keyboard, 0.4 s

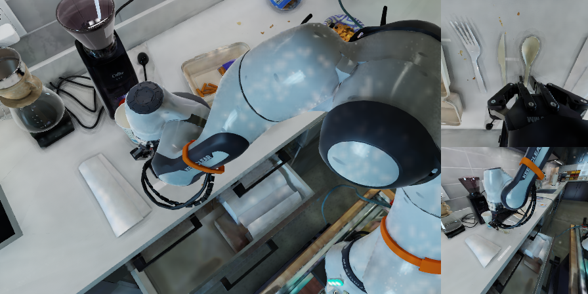R -181 822 400, -13 98 16, -77 0 -64, 22. Camera 836, 0 89 45, 100 0 0

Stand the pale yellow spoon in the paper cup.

> a1 f1 w1 x22
